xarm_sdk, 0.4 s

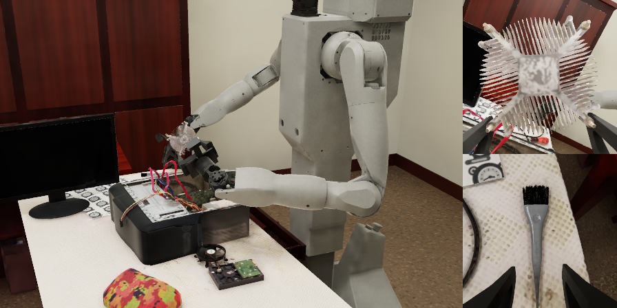R 476 -537 53, 57 -12 -81, -19 -98 1, 42. L 508 10 304, 19 -95 24, -90 -7 44, 82. Base. Head 0 48. Camera 933 1580 881, -32 -88 -34, -94 34 0
right.set_servo_cartesian([476.1, -536.8, 53.0, 179.1, -35.4, -10.3])
right.set_gripper_position(392)
left.set_servo_cartesian([507.7, 9.5, 303.9, 61.4, -60.2, 36.5])
left.set_gripper_position(776)
base.move(0.0, 0.0, 0.0)
head.move(0.0, 47.6)

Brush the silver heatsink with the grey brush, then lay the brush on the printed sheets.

right.set_servo_cartesian([483.8, -537.5, 46.3, 179.2, -35.5, -10.4])
right.set_gripper_position(402)
left.set_servo_cartesian([507.8, 9.6, 304.0, 61.3, -60.2, 36.6])
left.set_gripper_position(660)
base.move(0.0, -0.1, 0.0)
